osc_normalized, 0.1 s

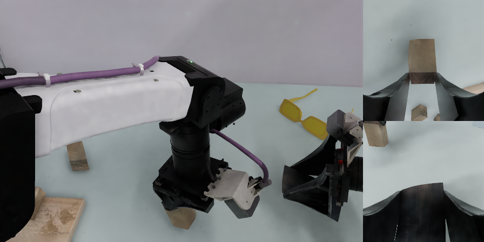R 338 -189 97, 33 91 -26, 94 -35 -1, 61. L 296 23 83, -10 -10 -99, -88 47 4, 38. Camera -34 7 565, 75 3 -67, 5 -100 1

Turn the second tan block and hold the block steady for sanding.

[0.000, 0.000, 0.000, 0.000, 0.000, 0.000, 0.01, -0.002, -0.009, -0.006, -0.086, 0.027, 0.059, 1.00]
